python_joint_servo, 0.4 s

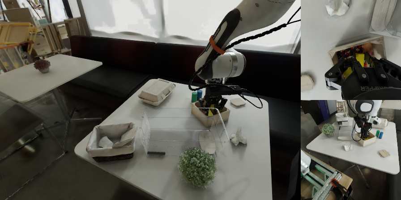R joints -9 33 -14 -124 25 146 3, 474 -193 29, -9 16 -98, 73 68 5, 36. Camera 272 471 573, 55 -62 -56, -77 -63 -7
arm.servo_j([-0.162, 0.572, -0.238, -2.168, 0.435, 2.554, 0.047])
arm.gripper.move(0.036)

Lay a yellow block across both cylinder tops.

arm.servo_j([-0.150, 0.527, -0.252, -2.199, 0.420, 2.541, 0.059])
arm.gripper.move(0.000)
